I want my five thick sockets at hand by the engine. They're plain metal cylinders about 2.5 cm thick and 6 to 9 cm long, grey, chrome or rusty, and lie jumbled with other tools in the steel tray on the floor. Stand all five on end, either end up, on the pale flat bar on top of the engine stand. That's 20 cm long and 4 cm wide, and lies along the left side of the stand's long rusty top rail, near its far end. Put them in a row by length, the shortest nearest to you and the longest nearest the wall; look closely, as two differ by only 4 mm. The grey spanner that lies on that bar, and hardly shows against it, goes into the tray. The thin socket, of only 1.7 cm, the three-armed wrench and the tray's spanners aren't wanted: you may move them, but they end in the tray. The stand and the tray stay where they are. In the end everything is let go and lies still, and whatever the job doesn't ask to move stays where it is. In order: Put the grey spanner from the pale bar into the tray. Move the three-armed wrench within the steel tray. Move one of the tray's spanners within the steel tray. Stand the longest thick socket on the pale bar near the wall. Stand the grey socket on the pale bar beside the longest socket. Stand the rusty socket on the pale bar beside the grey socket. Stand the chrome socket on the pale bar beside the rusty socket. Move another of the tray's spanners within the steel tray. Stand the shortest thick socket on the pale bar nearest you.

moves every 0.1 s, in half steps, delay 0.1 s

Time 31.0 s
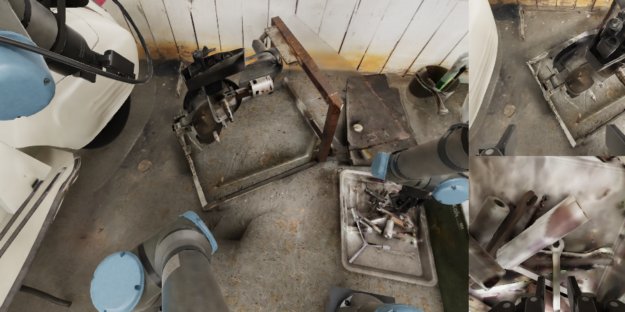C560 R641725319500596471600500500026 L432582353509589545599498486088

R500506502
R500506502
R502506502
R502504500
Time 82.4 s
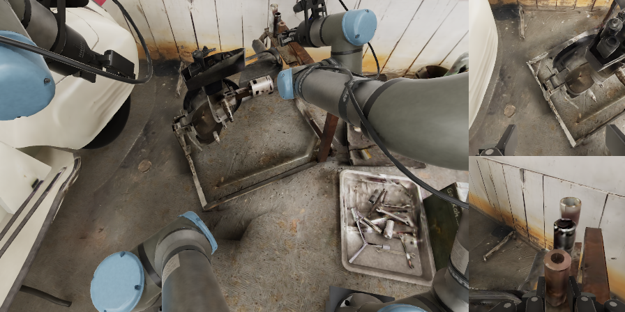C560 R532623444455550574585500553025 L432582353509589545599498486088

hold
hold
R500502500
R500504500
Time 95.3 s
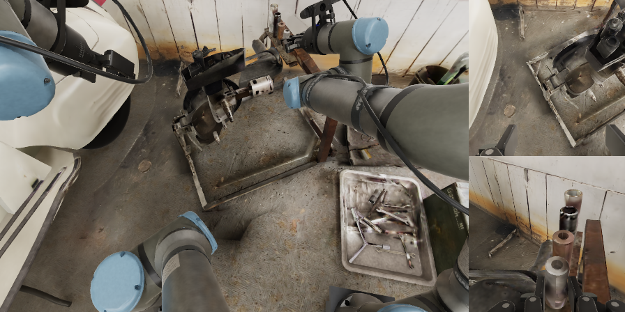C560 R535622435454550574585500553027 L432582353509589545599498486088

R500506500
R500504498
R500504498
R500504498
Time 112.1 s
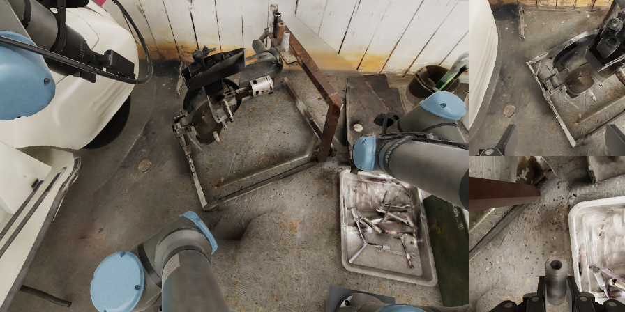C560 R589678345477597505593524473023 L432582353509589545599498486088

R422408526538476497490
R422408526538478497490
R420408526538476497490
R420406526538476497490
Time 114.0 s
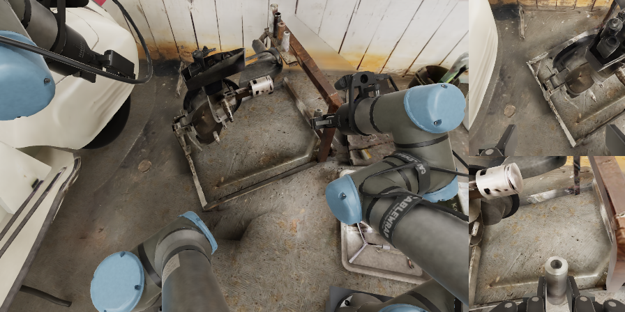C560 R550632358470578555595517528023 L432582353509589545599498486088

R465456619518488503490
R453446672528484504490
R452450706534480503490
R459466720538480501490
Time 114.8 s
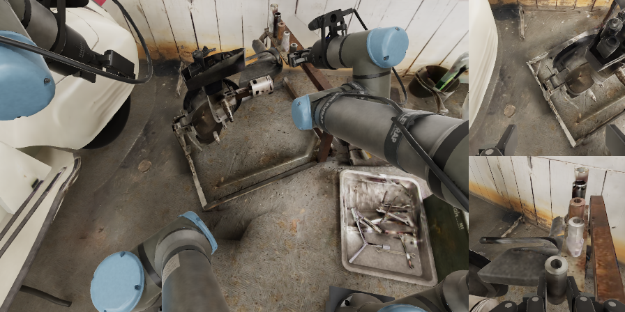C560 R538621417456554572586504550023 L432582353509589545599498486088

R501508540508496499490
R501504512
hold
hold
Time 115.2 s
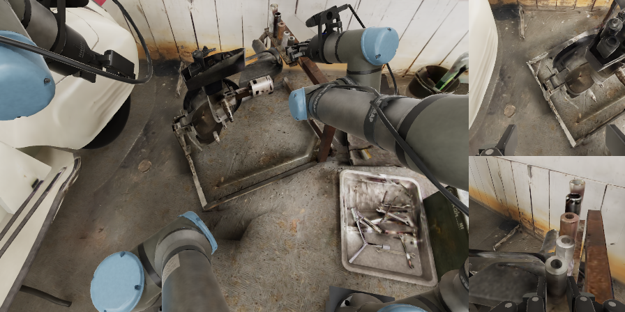C560 R538622425454550573585500553023 L432582353509589545599498486088

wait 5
R502502500
R502504498
R500506498
R500506498
R500506500
R500506498
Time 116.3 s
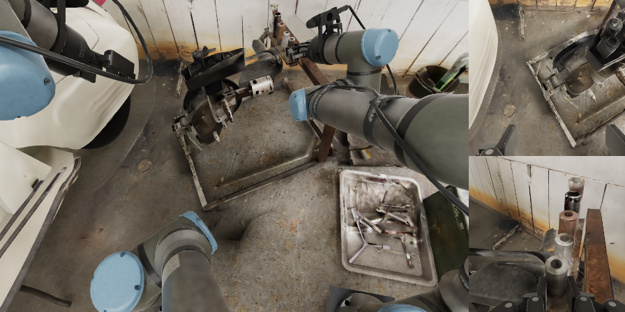C560 R538623425454550573585500553023 L432582353509589545599498486088

R500506498
R500506498
R500506500
R500506500
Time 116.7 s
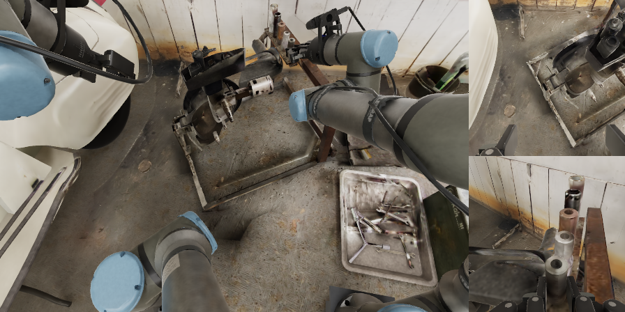C560 R538624425454550573585500553023 L432582353509589545599498486088

R500504498
R500504498
hold
R500502500
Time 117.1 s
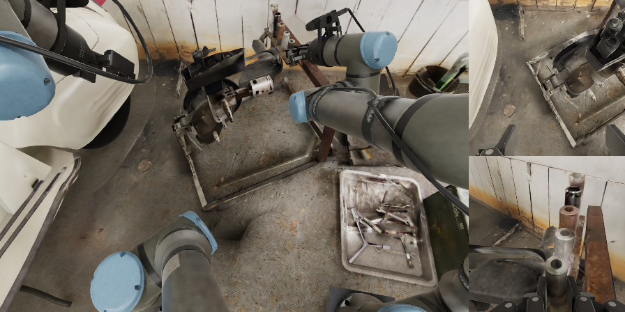C560 R538625425454550573585500553023 L432582353509589545599498486088

R500504500
R500504500
R500504500
R500504500
R500504500
R500506500
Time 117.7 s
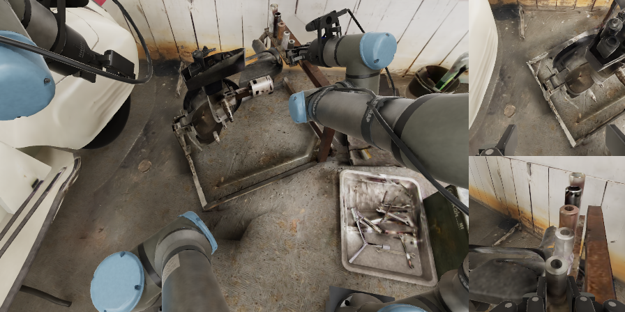C560 R538625425454550573585500553023 L432582353509589545599498486088

R500500500
hold
hold
R500498500
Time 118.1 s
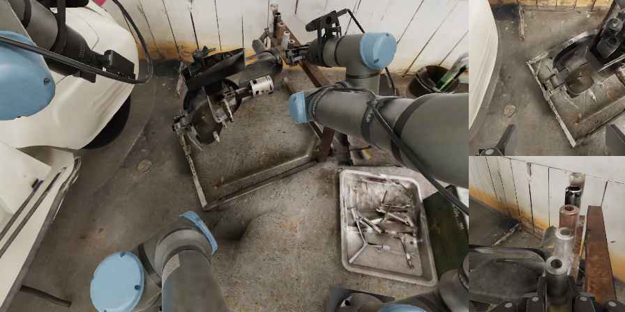C560 R538625425454550573585500553023 L432582353509589545599498486088

R500496502
R500494502
R500494500
R500494500
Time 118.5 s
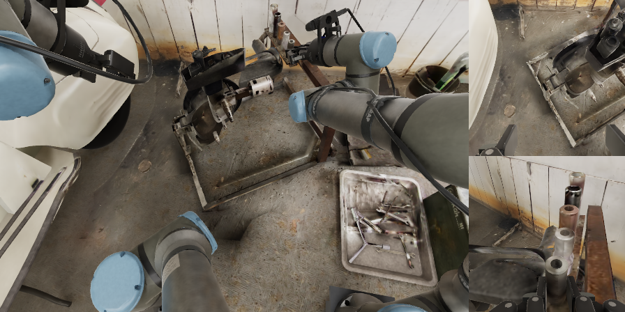C560 R538625425454550573585501553023 L432582353509589545599498486088

R500494500502500500517
R500494500502500500517
R500494500502500500517
R500496500500500500510
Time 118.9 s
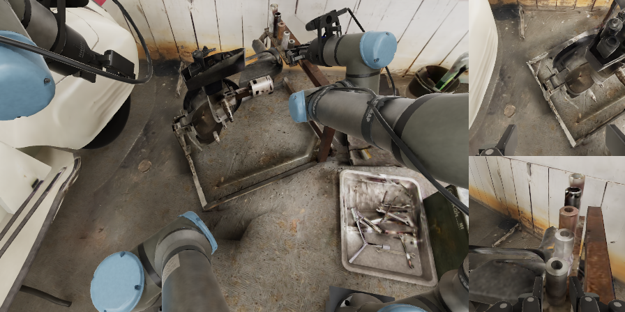C560 R538625425454550573585500553035 L432582353509589545599498486088

hold
hold
hold
hold
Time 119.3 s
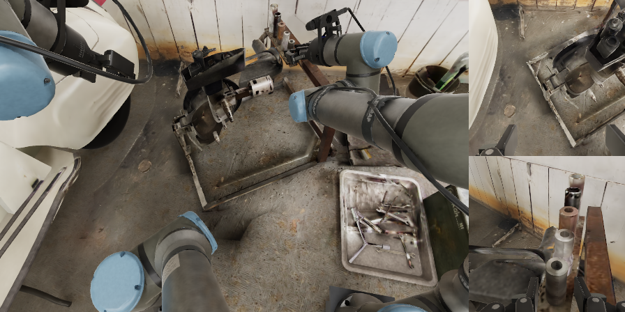C560 R538625425454550573585500553040 L432582353509589545599498486088

R505486490
R512476479
R520470470
R520470470
R521466464496500498500
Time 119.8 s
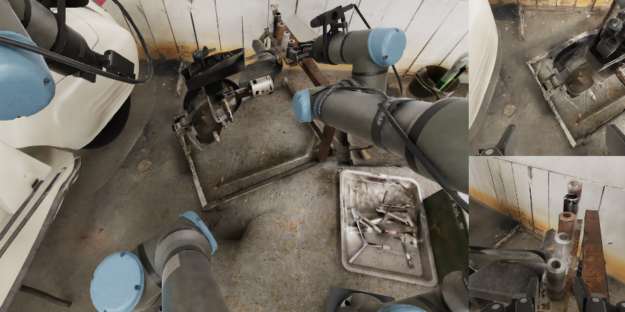C560 R540620422454550574585500553040 L432582353509589545599498486088

R523464462494500496500
R532452449487500493500
R538442441483500489500
R541434433481500487500
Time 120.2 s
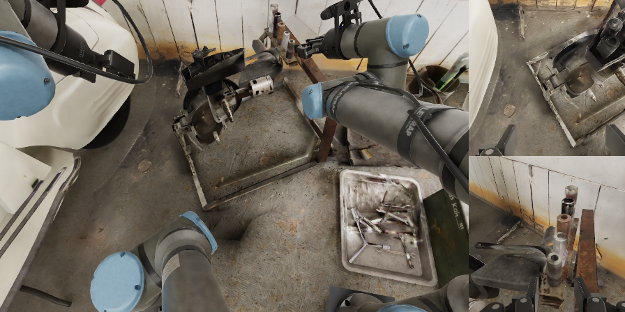C560 R545612414456555571585500553040 L432582353509589545599498486088

R541438437481502487500
R534448449485502491500
R527460462487500493500
R515480481494500496500
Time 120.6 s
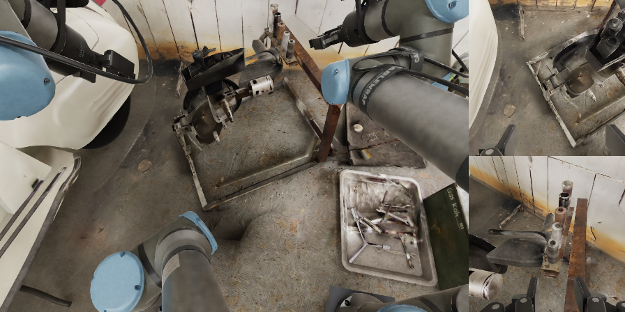C560 R551602404460565565585500552040 L432582353509589545599498486088

R505492492
hold
hold
hold
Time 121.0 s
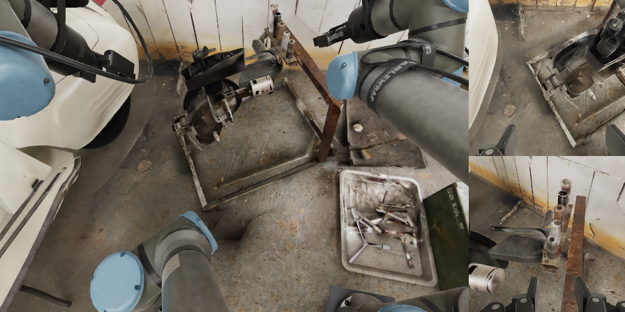C560 R553599402461567563585500552040 L432582353509589545599498486088

hold
hold
hold
hold
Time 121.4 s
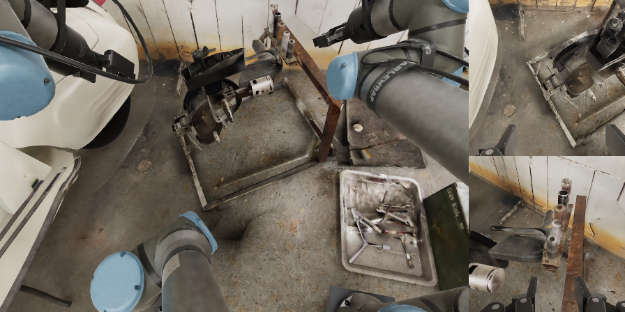C560 R553600402461567563585500552040 L432582353509589545599498486088

hold
hold
hold
hold
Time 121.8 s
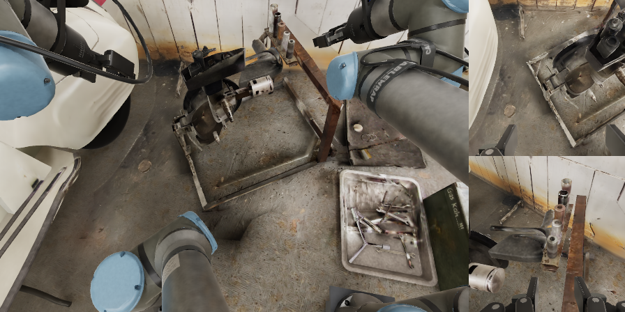C560 R553600402461567563585500552040 L432582353509589545599498486088

hold
hold
hold
hold
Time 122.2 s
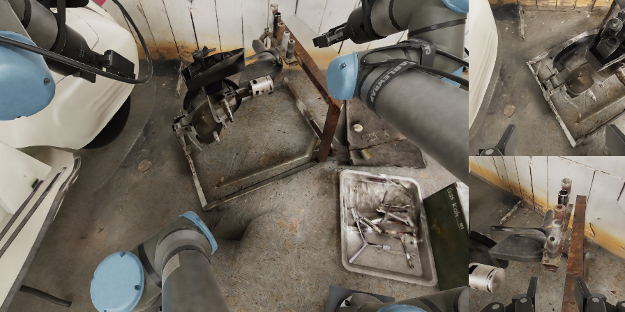C560 R553600402461567563585500552040 L432582353509589545599498486088

done
